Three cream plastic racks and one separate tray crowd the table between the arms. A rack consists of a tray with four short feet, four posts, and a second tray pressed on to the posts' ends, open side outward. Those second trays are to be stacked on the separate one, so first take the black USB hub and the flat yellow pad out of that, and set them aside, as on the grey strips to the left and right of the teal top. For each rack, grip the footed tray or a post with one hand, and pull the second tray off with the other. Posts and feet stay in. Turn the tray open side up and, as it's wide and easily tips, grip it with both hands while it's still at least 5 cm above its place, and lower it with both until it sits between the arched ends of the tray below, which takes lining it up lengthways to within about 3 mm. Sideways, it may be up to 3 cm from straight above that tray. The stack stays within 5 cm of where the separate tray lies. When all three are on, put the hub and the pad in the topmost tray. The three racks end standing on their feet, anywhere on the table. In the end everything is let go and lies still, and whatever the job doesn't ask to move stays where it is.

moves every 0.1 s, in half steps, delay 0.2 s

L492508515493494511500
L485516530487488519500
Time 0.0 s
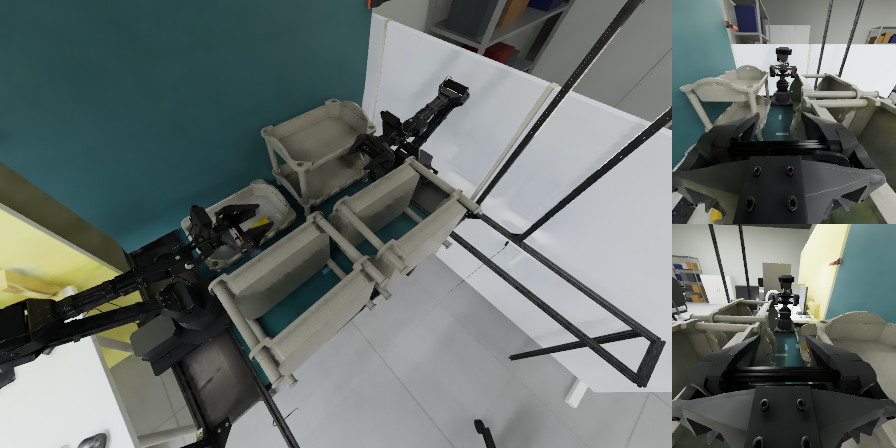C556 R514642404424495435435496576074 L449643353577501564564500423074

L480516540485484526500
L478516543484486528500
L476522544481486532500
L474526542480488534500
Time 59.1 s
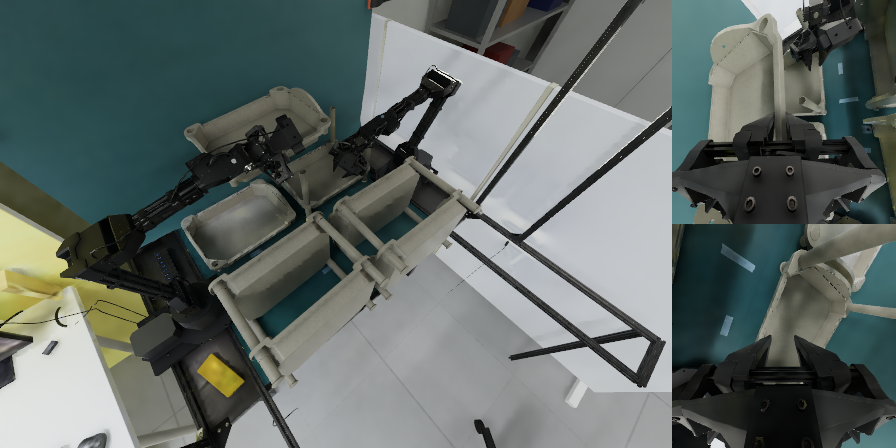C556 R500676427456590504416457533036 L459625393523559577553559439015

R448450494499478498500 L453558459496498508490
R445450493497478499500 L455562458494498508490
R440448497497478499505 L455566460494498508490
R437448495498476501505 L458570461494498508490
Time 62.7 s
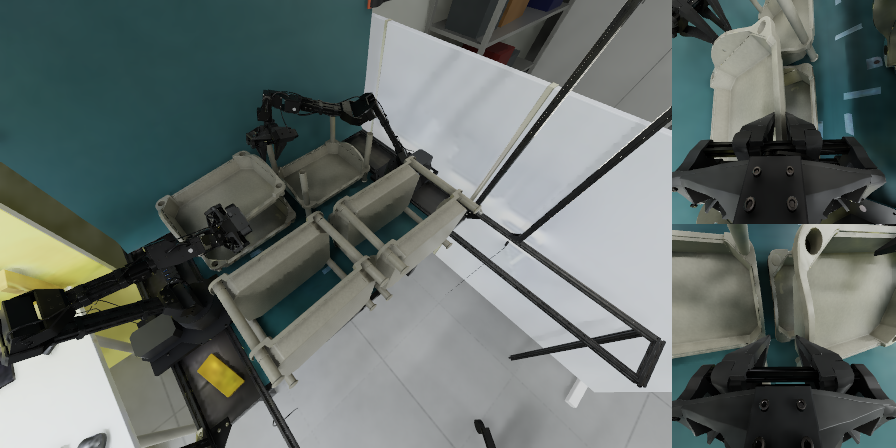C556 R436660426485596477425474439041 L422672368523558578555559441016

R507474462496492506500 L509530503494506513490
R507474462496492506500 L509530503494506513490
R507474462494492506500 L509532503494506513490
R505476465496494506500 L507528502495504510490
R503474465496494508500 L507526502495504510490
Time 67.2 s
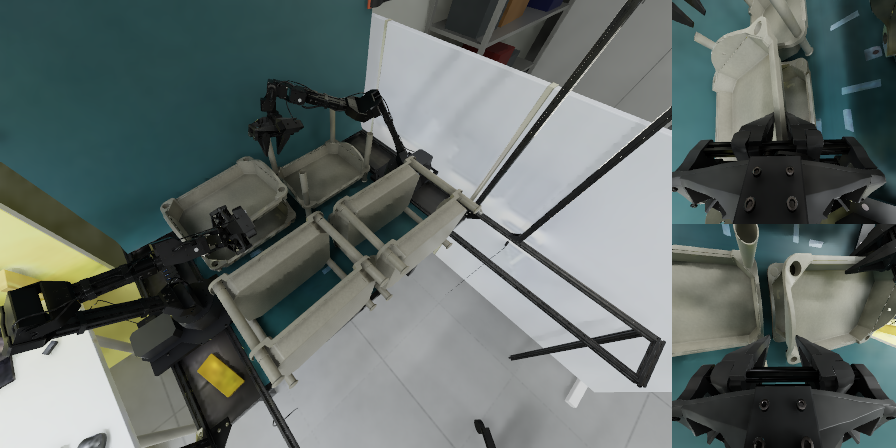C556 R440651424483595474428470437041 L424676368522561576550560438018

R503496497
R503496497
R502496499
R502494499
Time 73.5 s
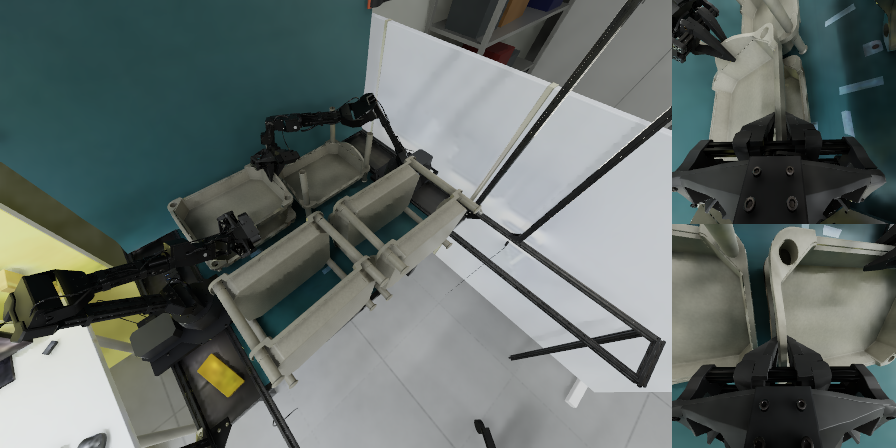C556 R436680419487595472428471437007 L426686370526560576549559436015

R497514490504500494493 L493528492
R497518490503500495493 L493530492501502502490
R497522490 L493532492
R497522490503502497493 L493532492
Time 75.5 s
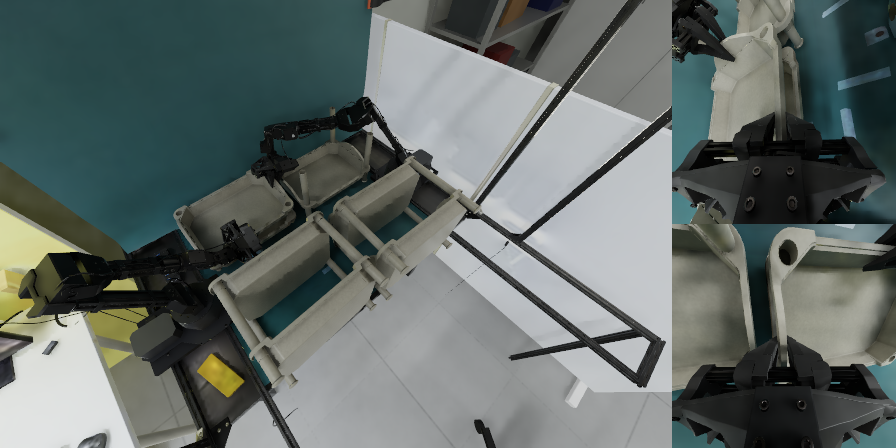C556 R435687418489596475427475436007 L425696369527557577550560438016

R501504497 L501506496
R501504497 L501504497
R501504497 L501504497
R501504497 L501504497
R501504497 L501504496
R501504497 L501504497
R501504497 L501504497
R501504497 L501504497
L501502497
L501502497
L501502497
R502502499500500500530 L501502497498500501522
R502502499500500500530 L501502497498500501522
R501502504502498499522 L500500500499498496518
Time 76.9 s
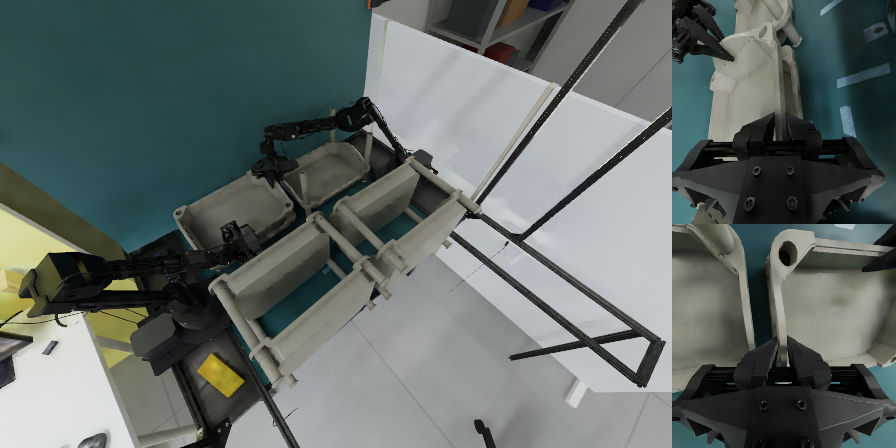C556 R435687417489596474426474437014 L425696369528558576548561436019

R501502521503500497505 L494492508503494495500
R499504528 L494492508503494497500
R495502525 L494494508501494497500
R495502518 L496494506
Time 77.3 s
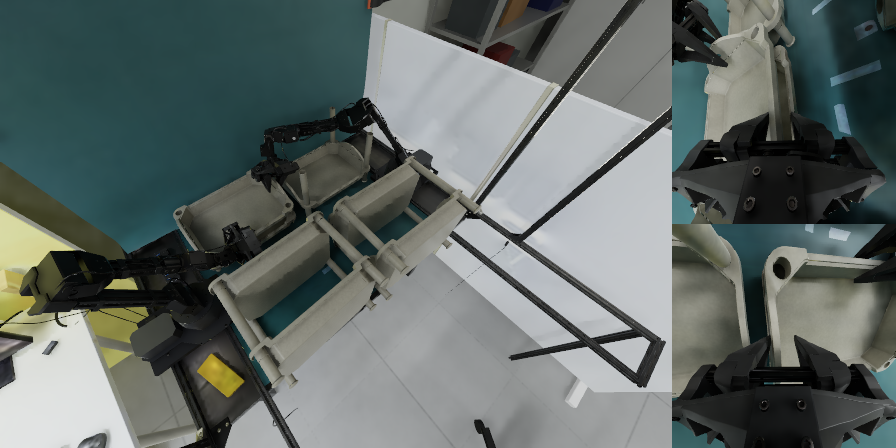C556 R436687414490596473427474436036 L426698368529560575546560435037

R499488509 L496486493
R501476504 L496476482
R503466501 L499472473
R503460503 L502474468498500494500
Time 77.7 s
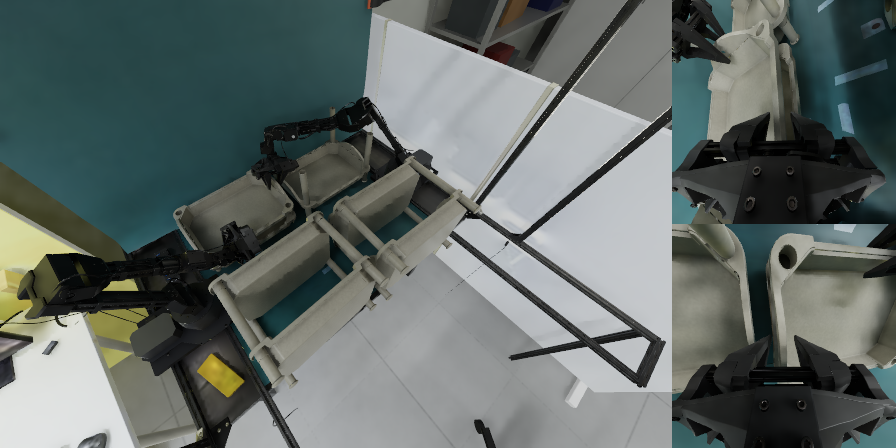C556 R436687417491596474426476437036 L424696368527559576547561436037

R501452504 L501472470498500494500
R501444504 L499470471
R510422492494512500500 L511462477492496490500
R519402481490520495500 L523456482488494483500
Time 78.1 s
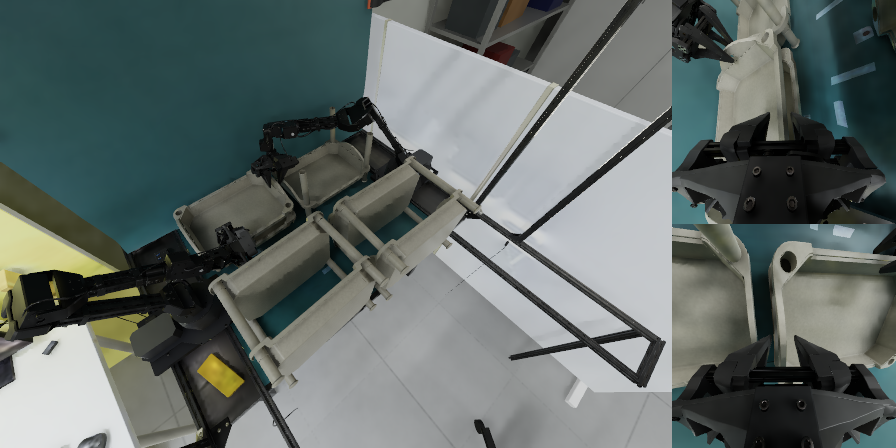C556 R437683418493596475427477436036 L423690363527558577547562437037

R525396462487524494500 L540450493484494478500
R530402450487522492500 L547452501484494478500
R535410440487520492500 L551454507482496478500
R528432451490512495500 L540466506489498487500
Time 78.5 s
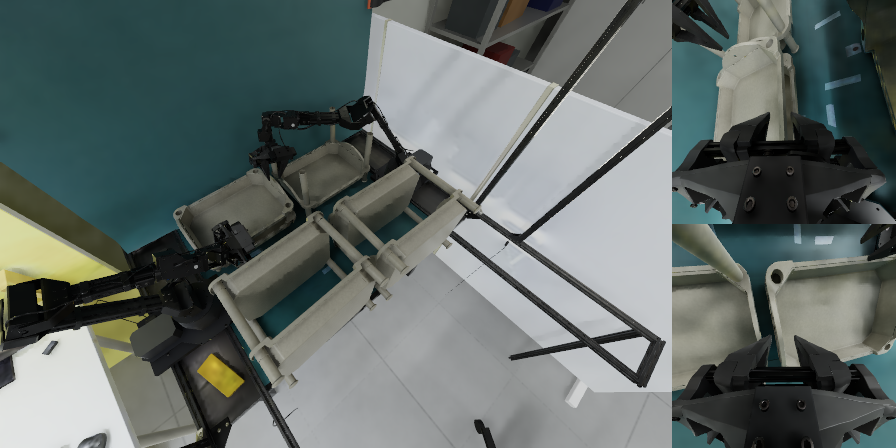C556 R439672416494596471417479448036 L425685361528562574554553435037

R529436448491512497500 L541468510489498487500
R533434445489516493500 L544464513487498485500
R540426436487520492500 L552458517486498482500
R536436444490512495500 L540466514489498485500
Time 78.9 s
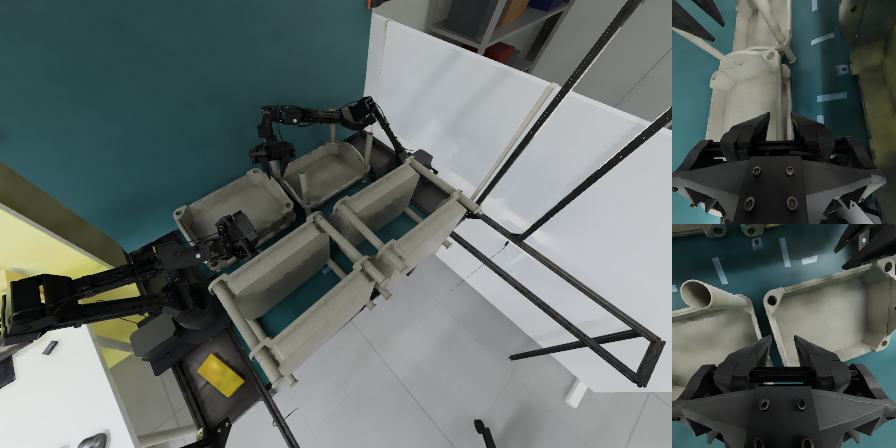C556 R443664408497594467410483459036 L431680361531566569560543432037

R541438445490512495500 L545464517491498484500
R545438445489516491500 L552460519488498483500
R539446453490512495500 L544464517491500486500
R548448453491510492500 L544462519491498486500
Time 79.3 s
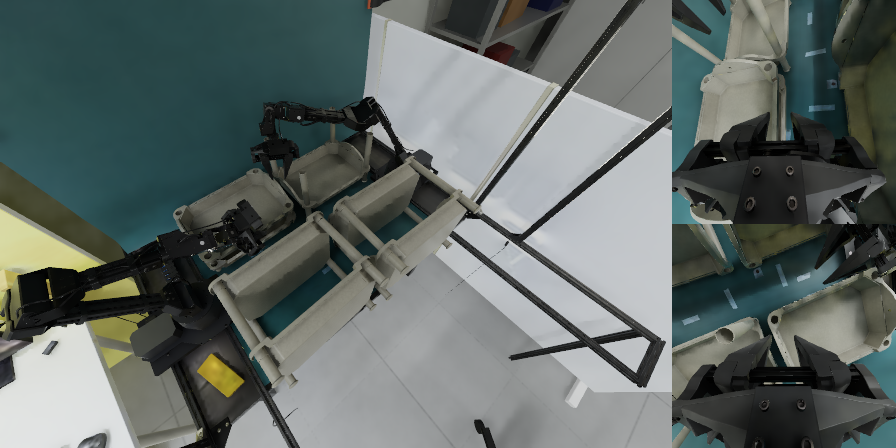C556 R449657400500593463405488470036 L438676363535569563564532430037

R558448453492514488500 L551458521488498483500
R572452451491516484500 L559454525486498482500
R579456451490516482500 L560452529485498480500
R584460455491516480500 L560454529485498480500
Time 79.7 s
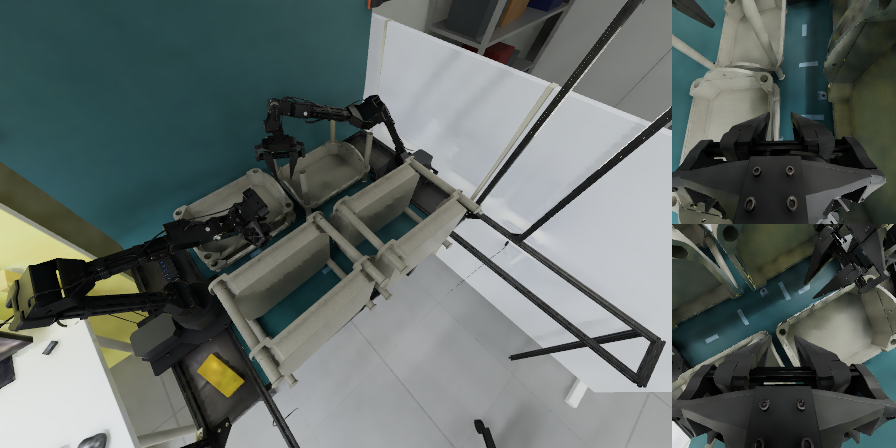C556 R456650393503591459402494481036 L444672365539572558567521429037

R584464460491516480500 L560452529486498477500
R587468463493516479500 L562452528486498477500
R587472465493516477500 L559454527487498479500
R588476467493514477505 L559452527487498479505
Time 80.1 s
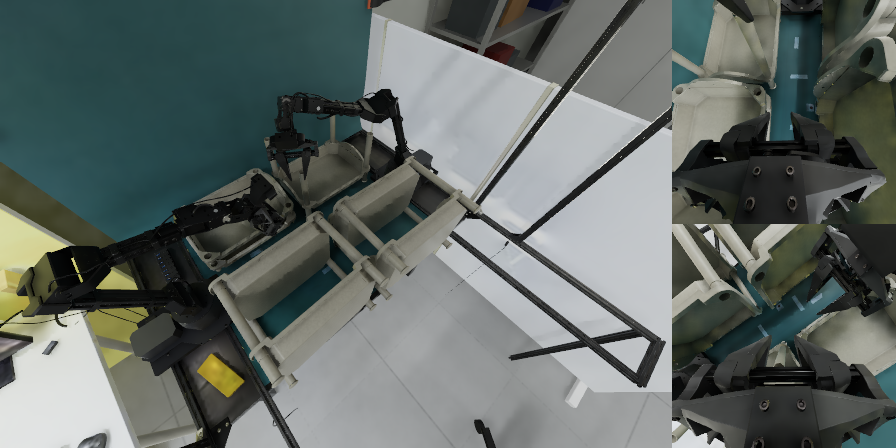C556 R469645387509589455400506493036 L453667369545574550570506429037

R589478469491514478505 L559452527487500479505
R589480471491514480500 L559452527486500477500
R590480473493516479500 L559454527486500477500
R590482473493514477500 L559454527486500477500
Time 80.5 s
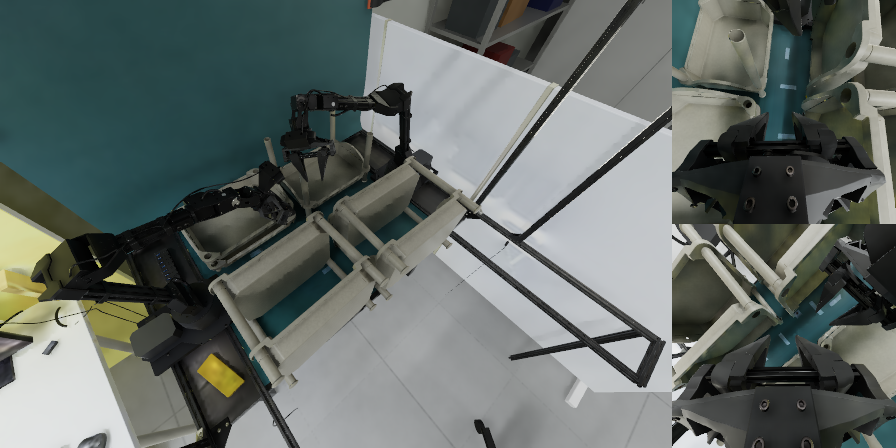C556 R484641383516586451402520503041 L462663373551575542571491430041

R590486473493514477500 L559454525487502479500
R589488475493514477500 L559452525487502479500
R591488475493514477500 L561452524488502477500
R591490476493514477500 L560454522488502477500
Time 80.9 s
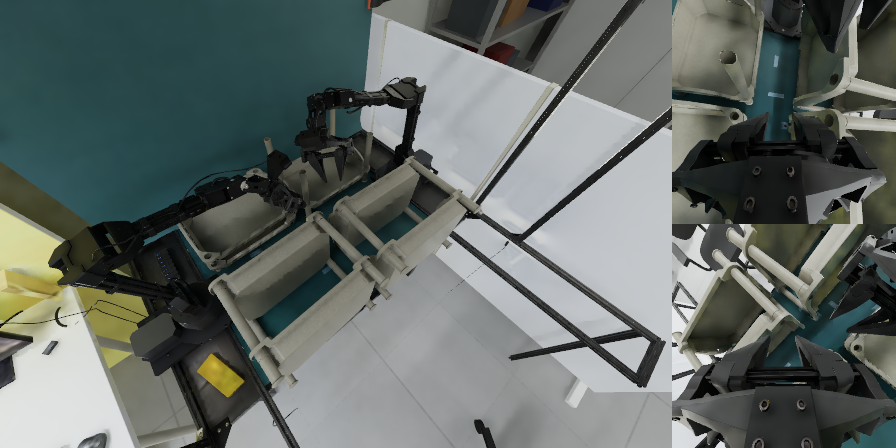C556 R498638379521582446406533513041 L472659376559574533569476432041

R591492476492514475500 L558452523488502477500
R589494477492514475500 L559452525488502477500
R589494477492514475500 L559452525488502477500
R587496478492514475500 L558452523487502475500
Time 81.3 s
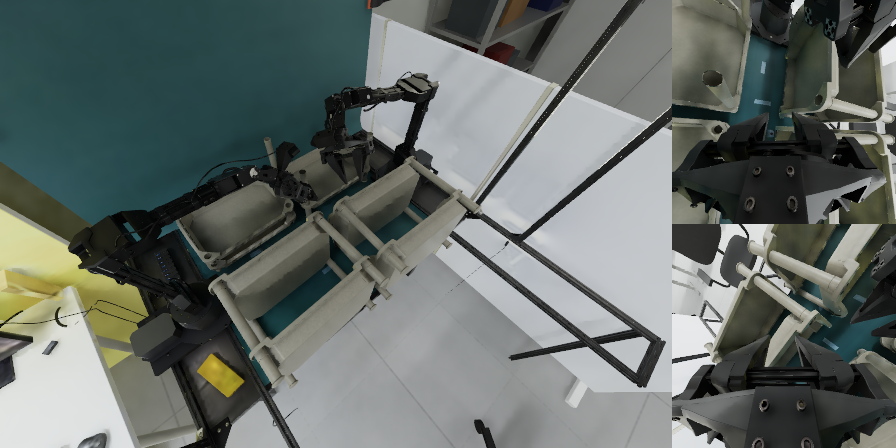C556 R513636376526577441414546521041 L481656379567570525565461435041

R588498480494514475500 L559454521487502475500
R588500480493514473500 L559452521487502475500
R587502478493514473500 L561452520487502475500
R587506478493514473500 L563452519487504473500
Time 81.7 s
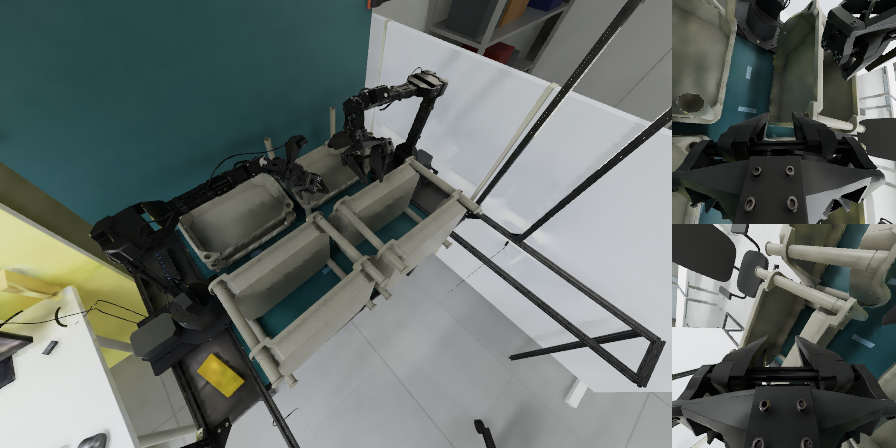C556 R528635373530570436424558528041 L491653382574565516560446440041

R587508478493516473500 L563454519487504473500
R585514476493516471500 L567454518485504473500
R582518475490516470500 L568456516484504471500
R580530474491518467500 L571460510484504471500
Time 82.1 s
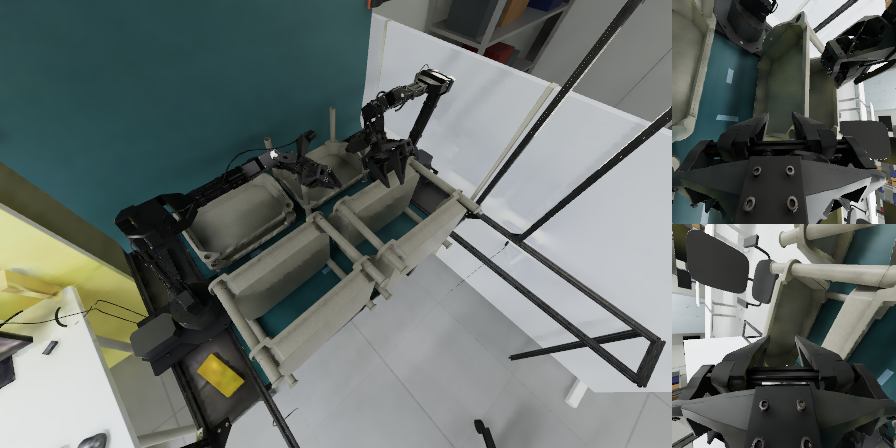C556 R543634371533563429437570533041 L501651385582557507552432447041

R575536473491518467500 L572462508484502471500
R548530480494512477500 L551462502493502477500
R537534479495512478500 L551466496493504479500
R532538475497514478500 L553464493493504479500
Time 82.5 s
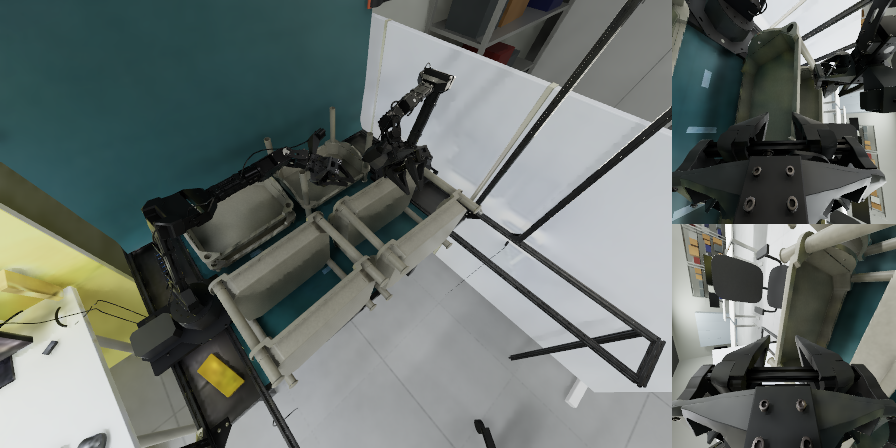C556 R556638367534553422454581535041 L511650389588547500543420457041

R538540475497512478500 L554466493493504479500
R527530481499506484500 L539464491499504484500
R517524482501504489500 L533464491504504488500
R512524479502502493500 L531464492507502489500
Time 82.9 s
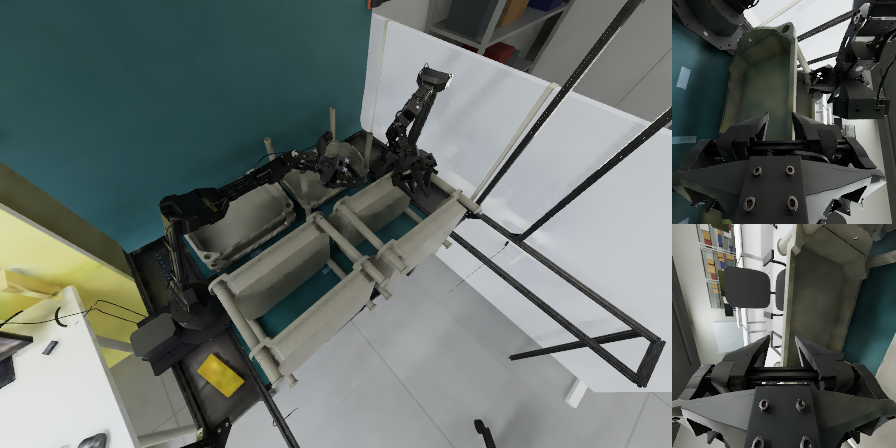C556 R562642364534546418465587535041 L519652389591540495536414464041

R513526477503500495500 L532466489505502490500
R511526477503500495500 L530464488505502490500
R510526480 L527464491506502492500
R508526480 L523462493506500492500
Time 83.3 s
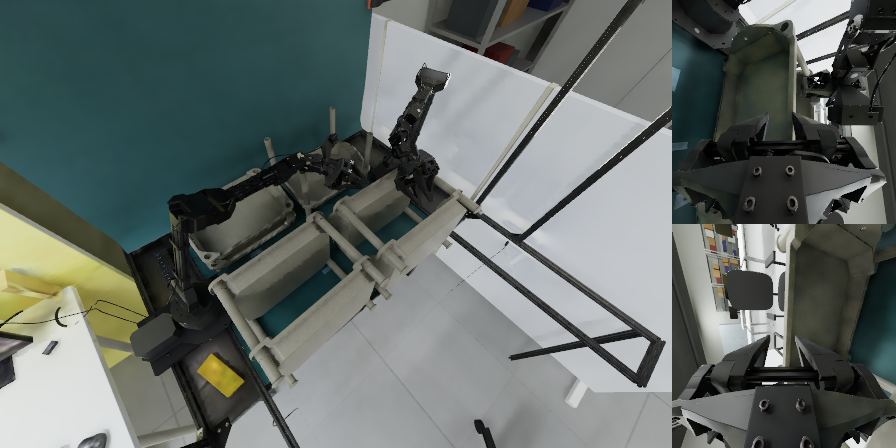C556 R564643361534544417469588535041 L523653389592539494534413465041

R511526482503500497500 L525462492508500491500
R509524482 L526464489506502492500
R508522487 L521462487506502492500
R505520490 L516458484506502492500
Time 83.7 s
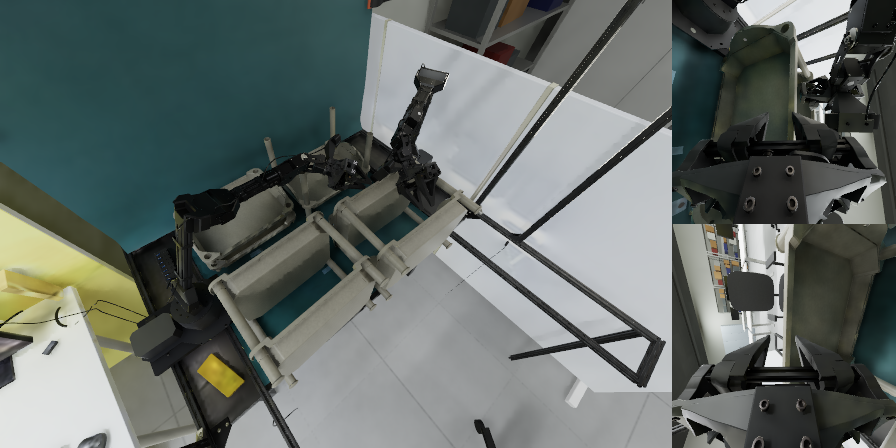C556 R565645359533544416470589535041 L525654389592538494534413465041

R504518492 L514456485508502491500
R503518495 L514458485508502491500
R504518494 L513456483508502491500
R504518494 L513456483508504491500
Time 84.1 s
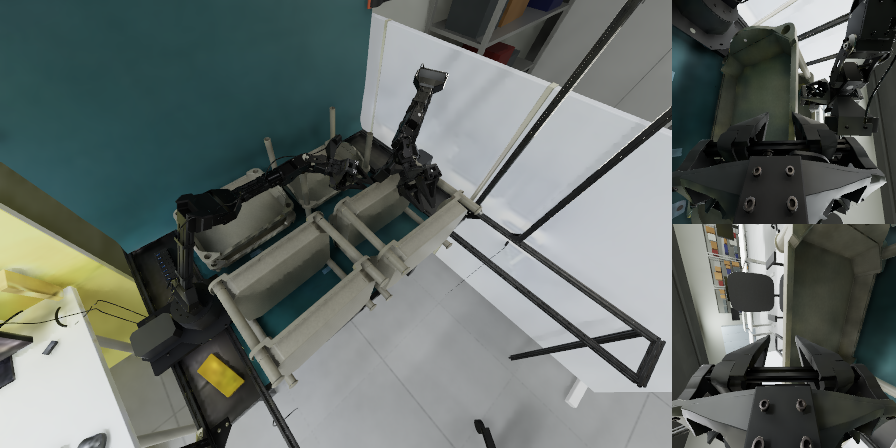C556 R565645358533544416470589535041 L526654390592538495534412466041

R503512497 L511460484506504492500
R502508499 L506466487504502494500
L499474496
L494482506
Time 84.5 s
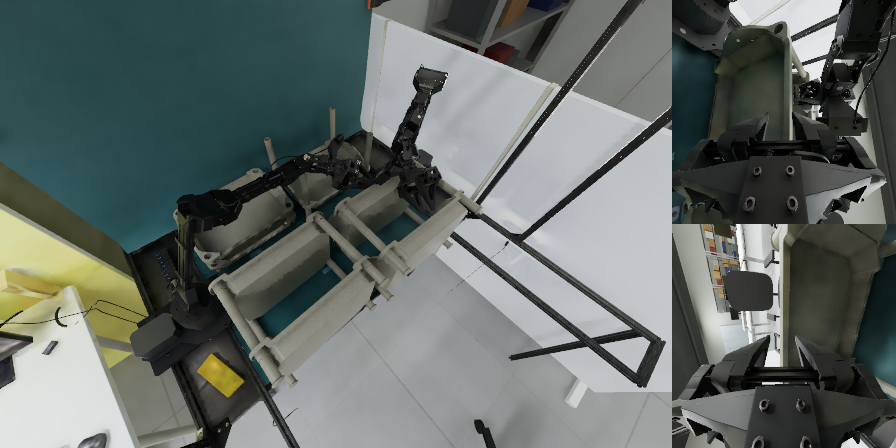C556 R566647358534544417471589536041 L528652387593536493532412464041

L491488511
L493496511
L493498511
L496502508
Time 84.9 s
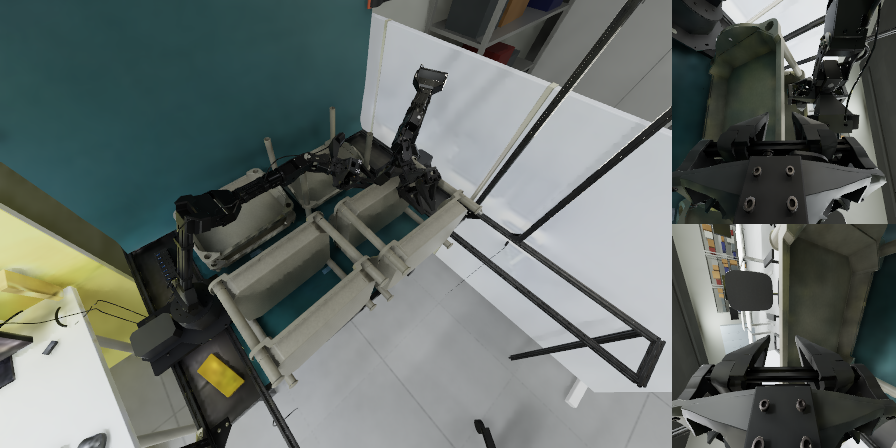C556 R566648358534545417471589536041 L529649386593535493530412463041

L499500503
hold
hold
hold
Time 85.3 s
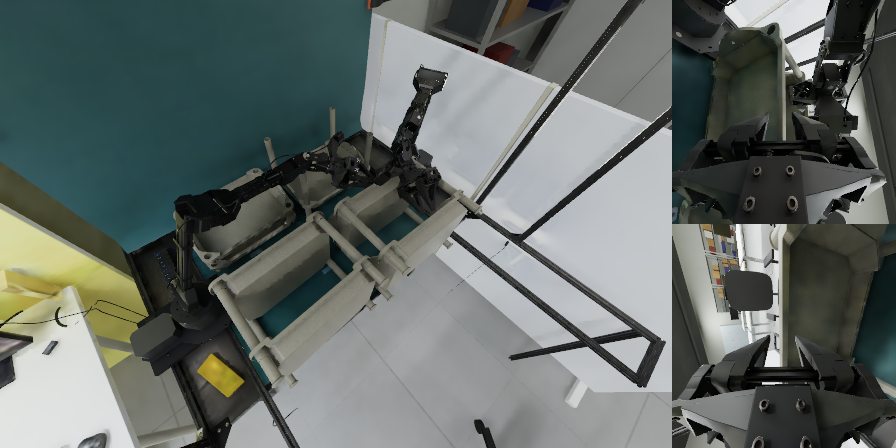C556 R566648358534545417471589536041 L528649387593535494531412463041

R505506484 L518506496
R513514468 L534512495
R512512473 L532516496
R510506473 L539534489
R508502472 L539536489
R507502470 L537538492
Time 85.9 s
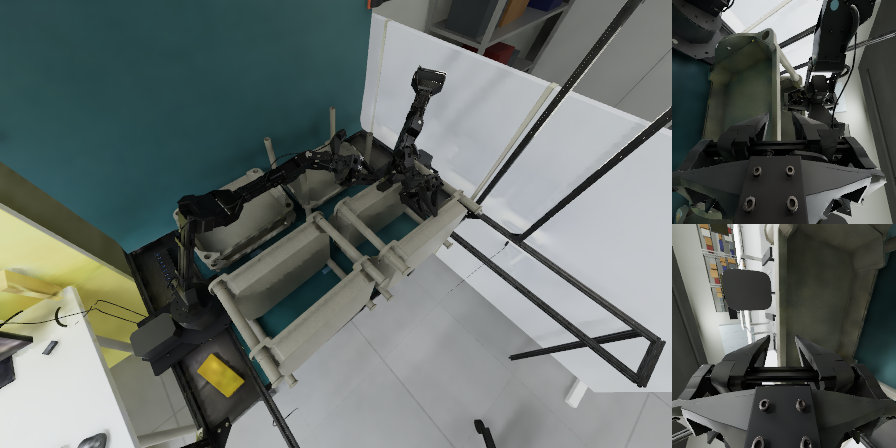C556 R568651354534546418471588537041 L532647388594534496529412462041

R507496477 L529536493
R504492480 L525532494
R502492480 L523534494
R502492480 L525532494
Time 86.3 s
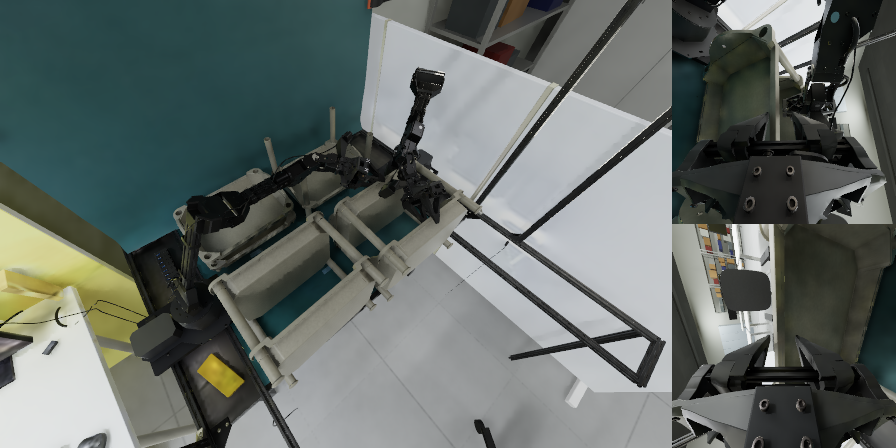C556 R569654350534546418471588537041 L536649387594534495529412462041

R505492482497500499500 L525534492
R505492482 L527532491
R503490484 L523532493
R501488489496500501491 L516528492497502503491
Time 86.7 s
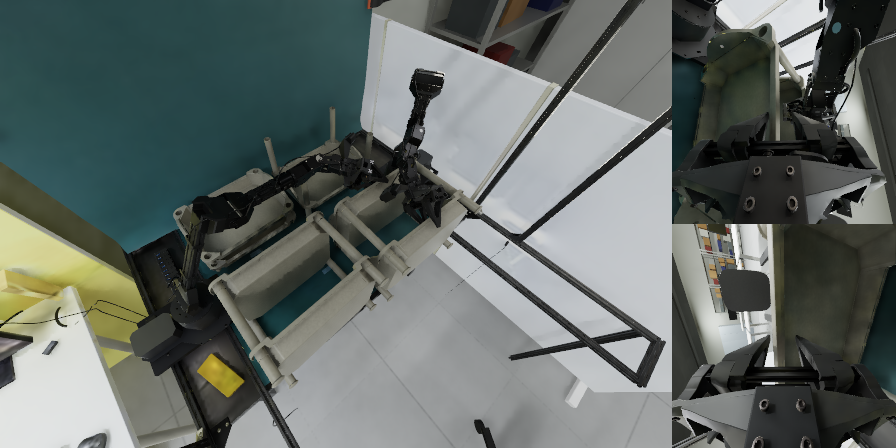C556 R570655348535546418472588538041 L539650387594534495530412462041

R498486492496500501491 L511524494497500503491
R498484494496500501494 L509526495497500503494
R498484494 L509524495
R498484494 L508524493
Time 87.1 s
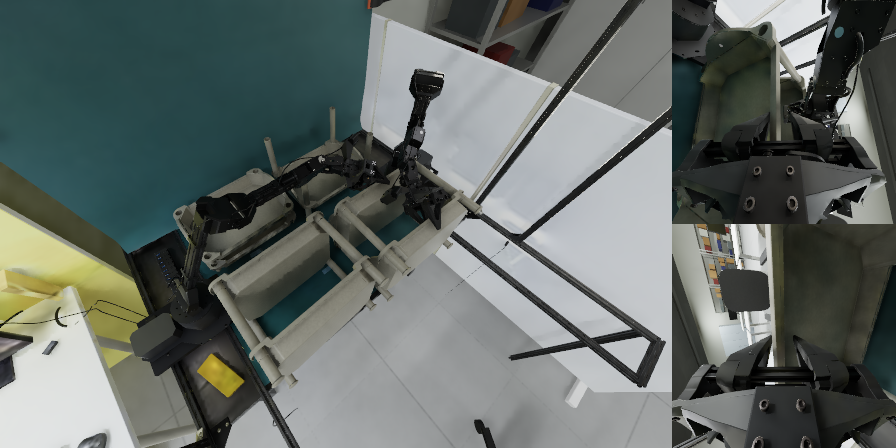C556 R571656347535546418472588538033 L540651387594534496530413462034

R499488496 L506520494
R499492498498500501468 L504518494499502503468
R500496500498500501468 L501512497498502501468
R500498500500500500482 L500504500500500500481
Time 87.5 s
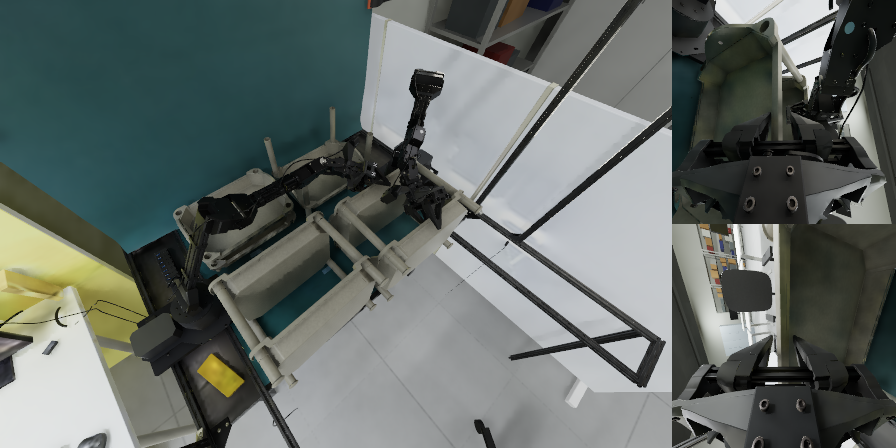C556 R571654346535545418471589536025 L541652386594534495530412462026

R500498500500500500490 L499500503500500500487
R498498501500502500490 L498498501500500500487
R500496500498502501490 L498498501500500500487
hold
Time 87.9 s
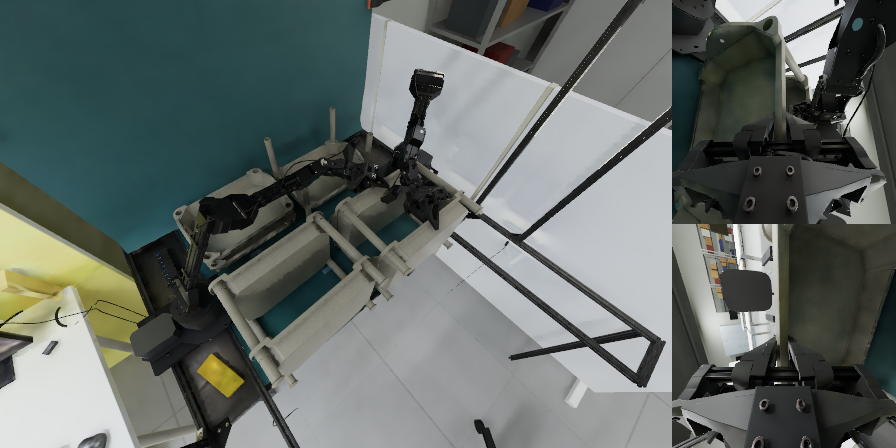C556 R571654346535545418471588537010 L541653386594535495530412463014

hold
hold
hold
hold
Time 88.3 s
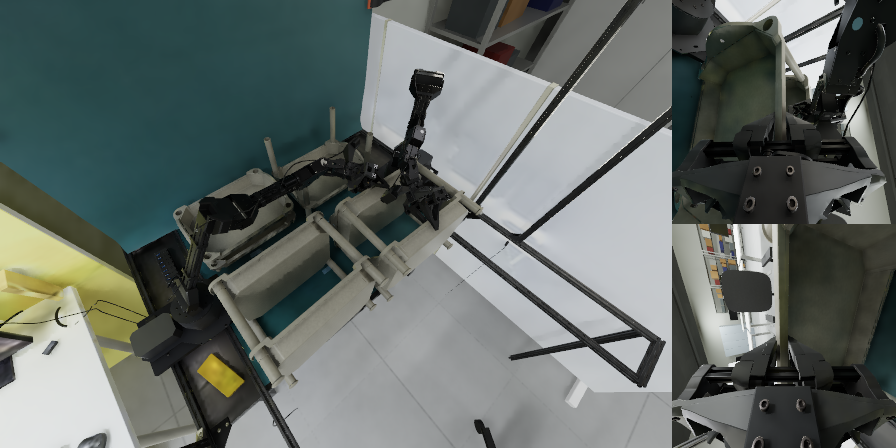C556 R570654346534545418471589537010 L541653386594535494530412463014

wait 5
R498486501506498504490 L498486501497500499490
R496472499511498509490 L497470499
R496454495509498510490 L495454497496500495490
R497442490503498510490 L494438500496500495490
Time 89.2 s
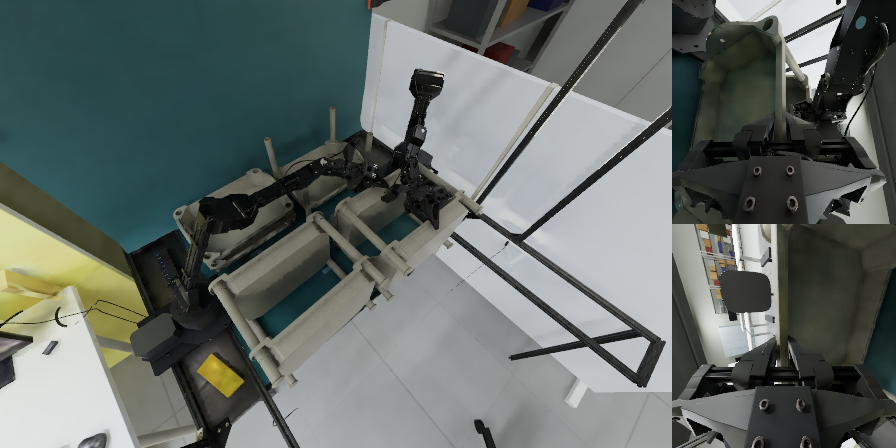C556 R571654347534547419471587539011 L541653386594535494531412464015

R500446487498498507490 L492448502
R501456485496498506490 L490456508
R503470484495500504490 L488472514
R505478484494500502490 L485480520506498498490
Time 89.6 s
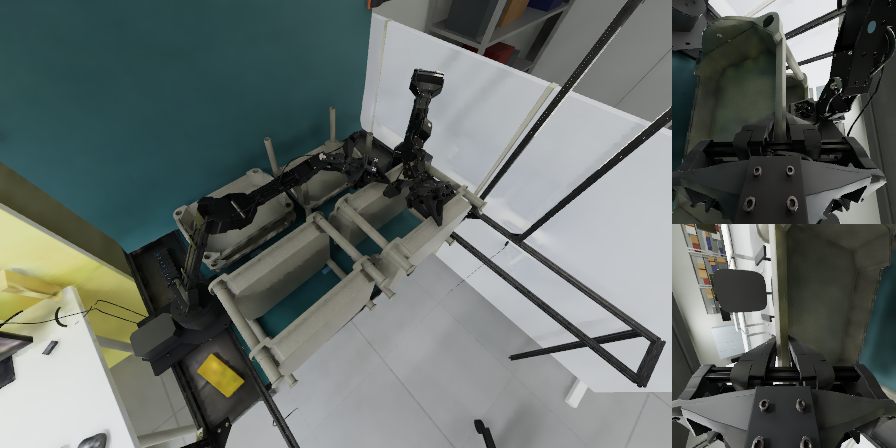C556 R571648346533552421469585543012 L540647385594534492529411466014

R506484487494498502490 L486484521506498498490
R506484487 L486484521506496500490
R507486489 L486484521506496500490
R507486489 L487486523506496500490
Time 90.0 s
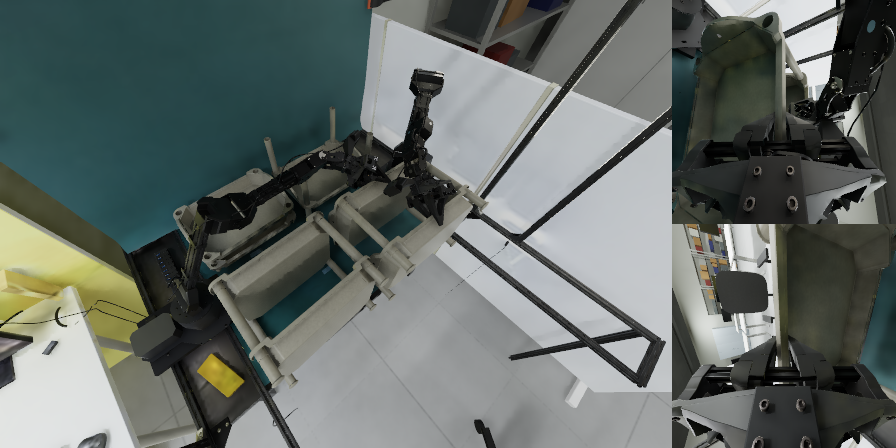C556 R570646345532551420469585542012 L540646384594534491529410466014

R507486489494498500490 L487484523506496500490
R507486489494498500490 L487484523506496500490
R508490491 L489486523506496498490
R506496494 L487490523506496498490
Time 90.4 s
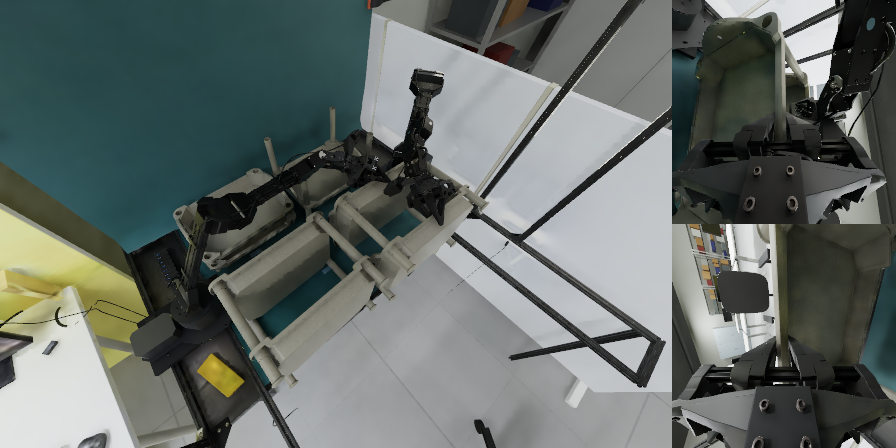C556 R570645344532550420469586541012 L540645384593535491530411465015

R505498496 L487492525504496499490
R495500497 L495494510
R491502499 L501494497
R491502499 L503496495
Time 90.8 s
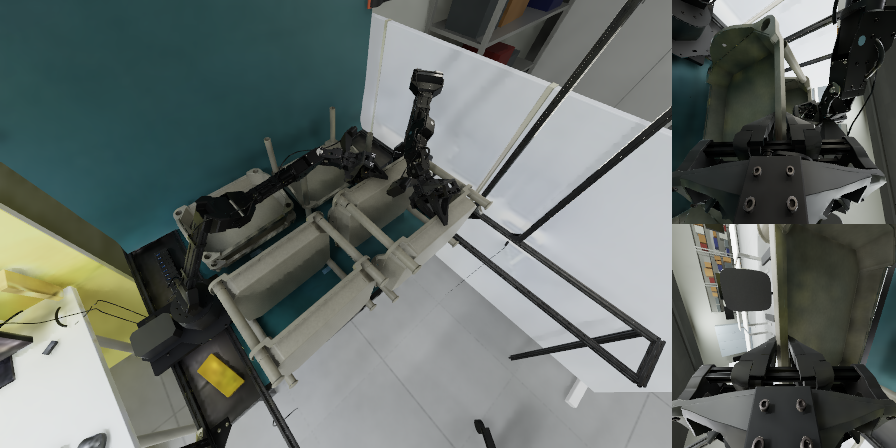C556 R573644344534549419469587539011 L538645388594535494530412464015

R492504501 L503496495
R492502501 L503498495
R494502500 L501498497
R496502501 L501498497
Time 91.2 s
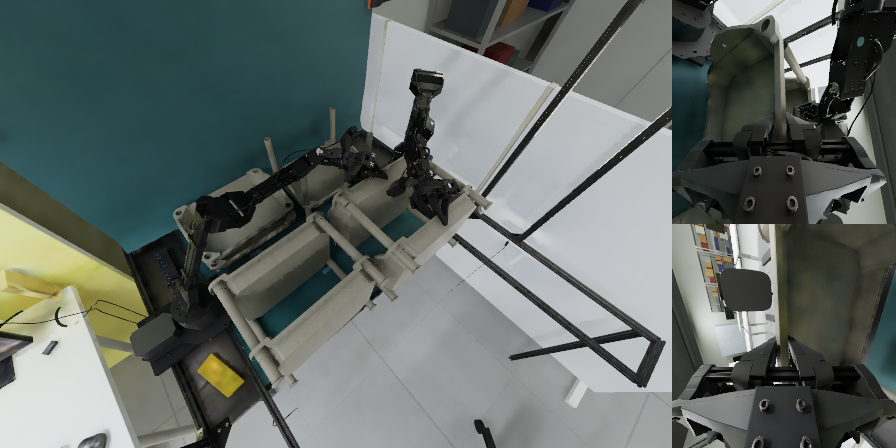C556 R572644343534548419469587539011 L538645388594535494530412464015

L501498497
L503498495
L501498497
L501498497
L501498497
L501498497
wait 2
L502498493503500501490
L503498489503500503490
L505500484506500504490
L506500479506500504490
L505502484504500505490
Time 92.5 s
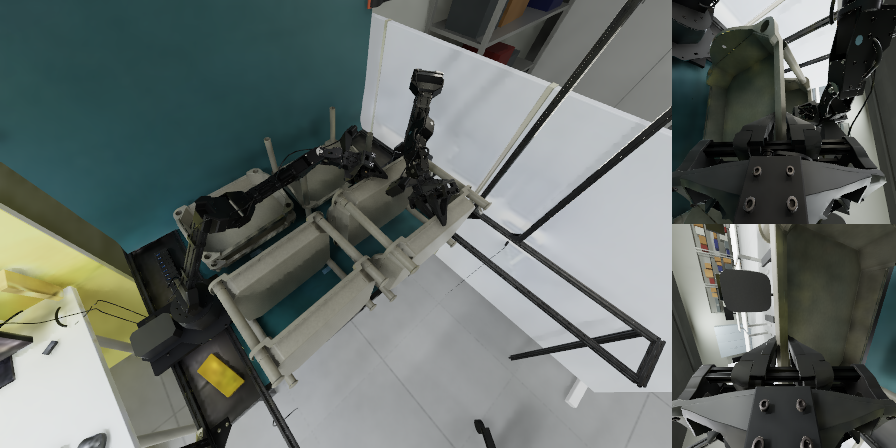C556 R572644343533549419468586539011 L538644387593535494531413462015

L503506489504500505490
L503506489504502507490
L504506488507502508490
L505506490507502508490
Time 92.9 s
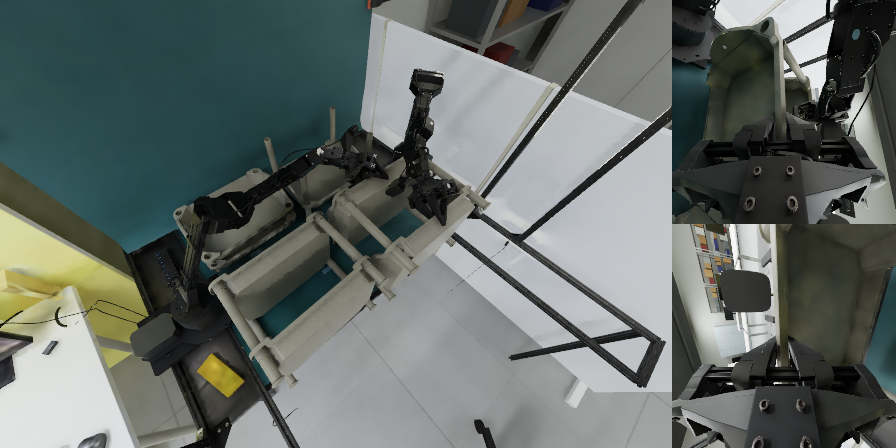C556 R571644343533549419468586539010 L538643387593537496533415460015

L504508488509502510490
L504508488507502508490
L508504485507502508490
L511498482
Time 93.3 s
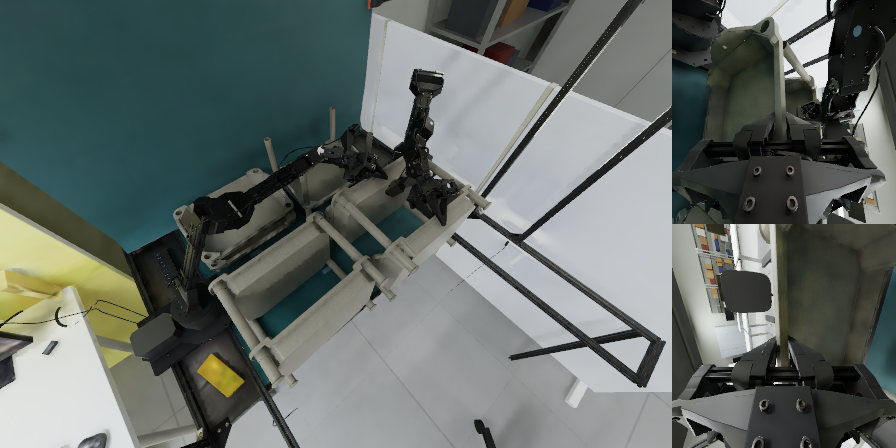C556 R571644343533548419469587539010 L537645388591542499537419455015

L511496482
L512498479
L512500479
L514498479
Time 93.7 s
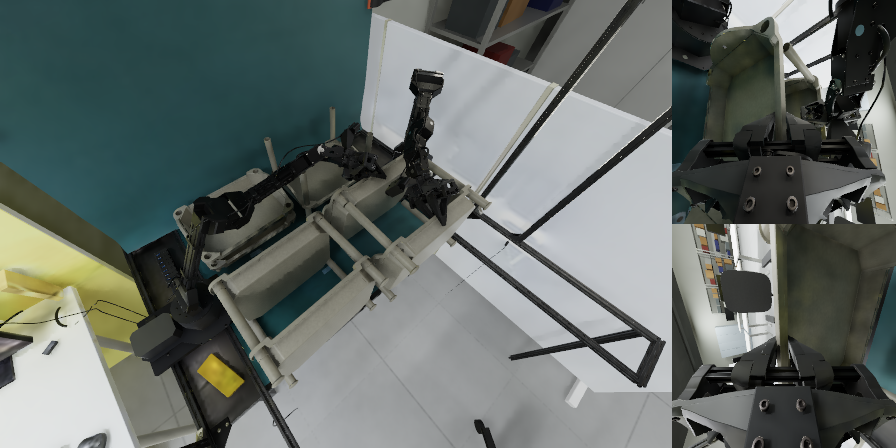C556 R571644343533548419469587539010 L537645389590544500539421453015

L514498479
L510502484
L504506492
L502506499
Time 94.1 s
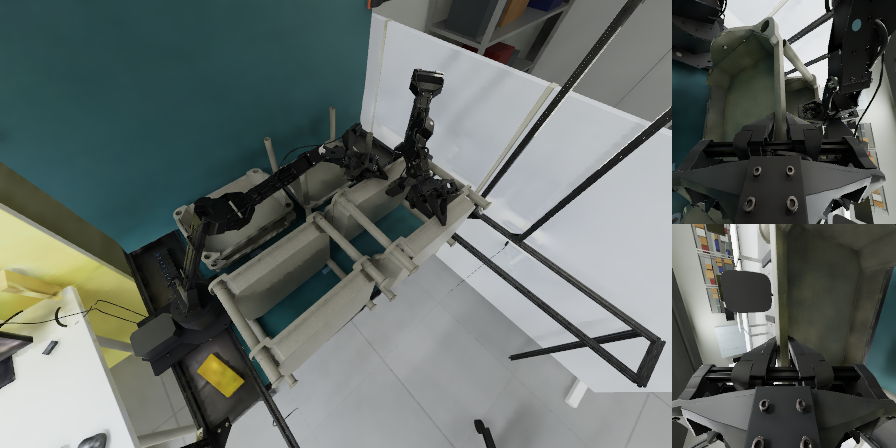C556 R572644343533548419469587539010 L538644386590544499538420453015

L502506499
L501506497
L501504497
L501506497
L501506497
L501506497
L501504497
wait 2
R515492482501502497490 L490484509497504497490
R532484469 L482466521496508495490
R551478458506504500490 L479454520496516489490
R568478457509504501490 L476458525497520484490
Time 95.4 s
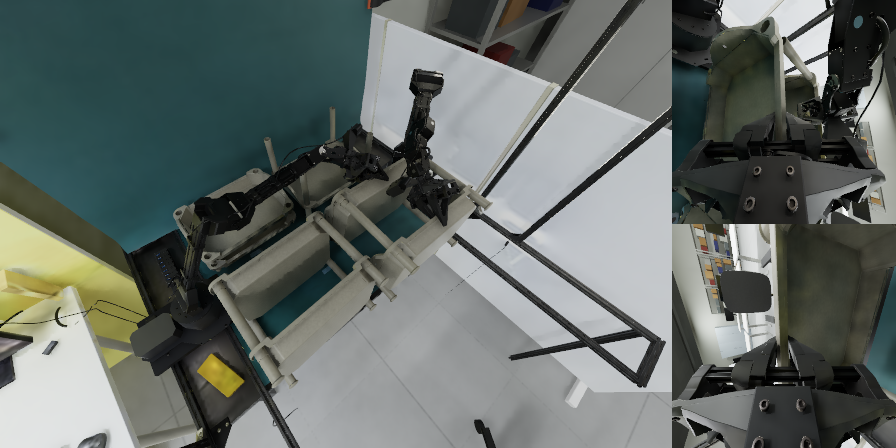C556 R572644342532549419469586540010 L538643385590543497537420453015

R577482460512502504490 L466458532500522481490
R574482463513500508490 L457454537503522482490
R556490471512498511490 L443442538508516487490
R539498479513498513490 L433440539512508492490
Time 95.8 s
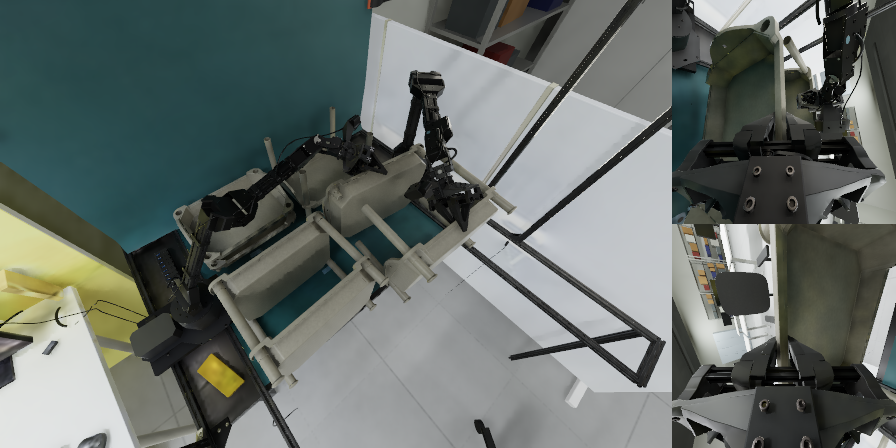C556 R584640336530554422473584547010 L536636386592535483523416451015

R530504482513500513490 L428436538515504495490
R518502486507500508490 L447446526511502496490
R513504489505498509490 L447432513514498498490
R509510489506500506490 L444424504515494499490
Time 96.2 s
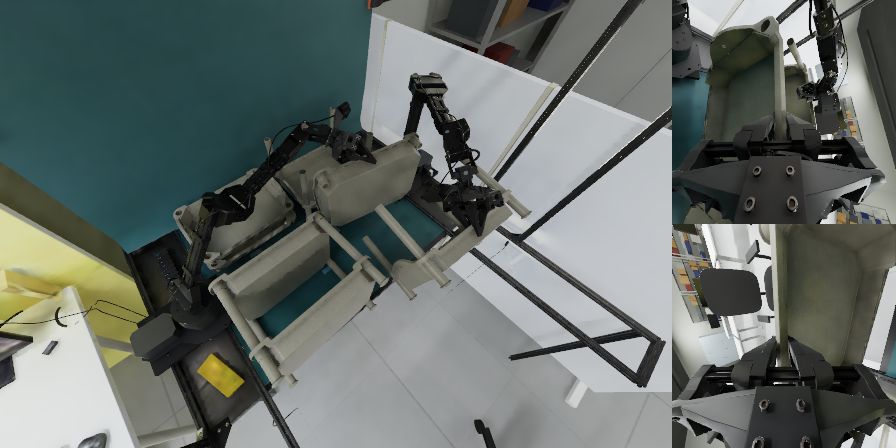C556 R591640333527562427469578554010 L527630391592533478517418446015

R508514487507500508490 L437406495517494501490
R509510489504500507490 L446420497513494500490
R507510489504500507490 L449426493513492502490
R503514489507500508490 L451420485514490504490
